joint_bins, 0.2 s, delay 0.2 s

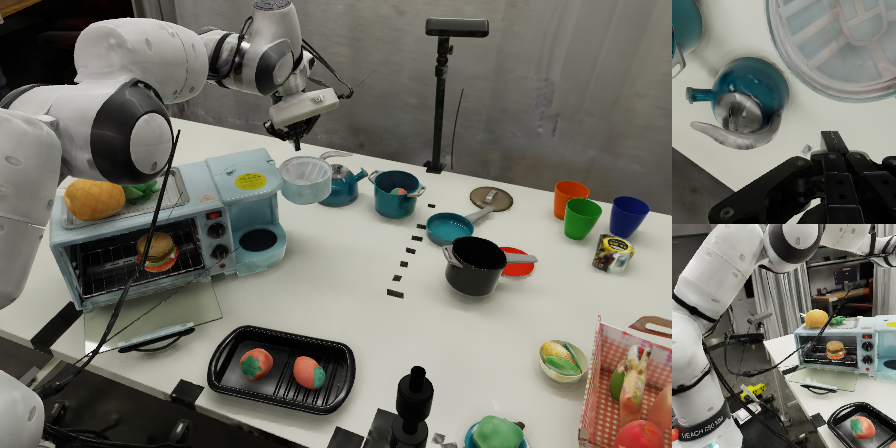R joints -8 47 -5 -62 7 125 -47, 816 -155 205, 26 -2 -97, -53 83 -16, 1. Camera -211 -453 783, 78 16 -60, 20 -98 0

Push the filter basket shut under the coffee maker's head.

116 120 136 109 137 144 103 0
